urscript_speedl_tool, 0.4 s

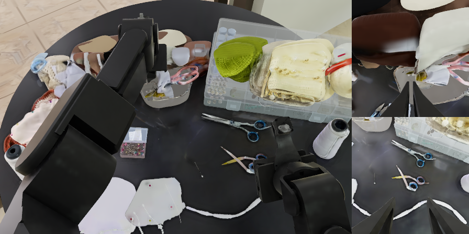R 176 636 291, -14 75 65, 97 -2 23, 47. L -69 685 536, 2 99 14, 100 -2 2, 5. Camera 757, 0 85 53, 100 0 0

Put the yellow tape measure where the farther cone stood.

speedl(in_tool([0.000, 0.000, 0.000, 0.00, 0.00, 0.00]), a=5) # right
rq_move(133) # right
speedl(in_tool([-0.008, 0.013, 0.047, -0.02, 0.09, -0.03]), a=5) # left
rq_move(242) # left
